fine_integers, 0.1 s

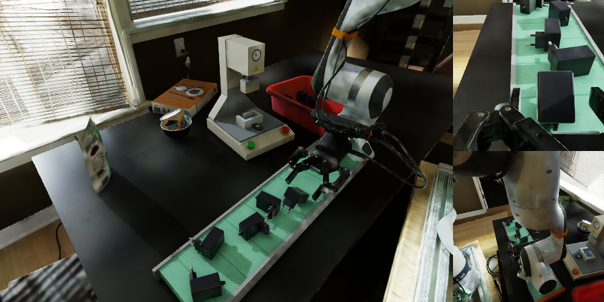R 339 37 76, 17 88 -43, 98 -19 0, 74. Camera 191 502 535, 51 -63 -59, -80 -60 -4
33902,3689,7637,-17051,-13972,-10672,7388

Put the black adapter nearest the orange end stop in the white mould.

34015,3999,6818,-16990,-13960,-10646,7388
